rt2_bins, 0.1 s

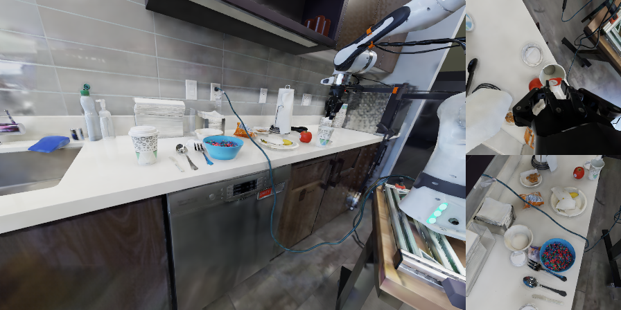R 399 -341 176, 1 -1 -100, -61 79 -1, 36. Camera 249 741 259, 57 -74 -36, -77 -63 8

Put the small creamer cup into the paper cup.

0 128 128 120 128 128 128 152
